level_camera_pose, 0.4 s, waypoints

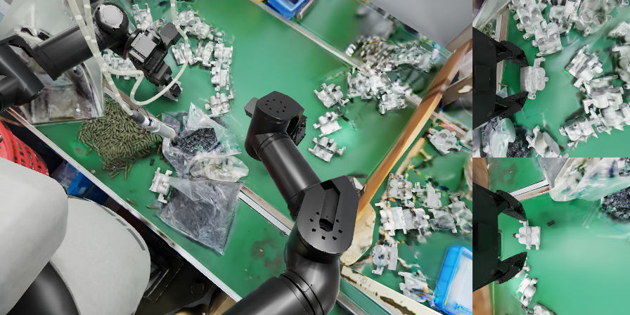R 165 851 175, 19 97 -15, 65 -1 76, 82. L -246 893 421, 0 100 0, 86 0 -52, 66. Camera 915, 0 98 20, 100 0 0
R541713294519597485565499576082 L439723355500600500586500448066

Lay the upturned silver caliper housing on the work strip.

R541713294519597485565500576082 L439723355500600500586500448026
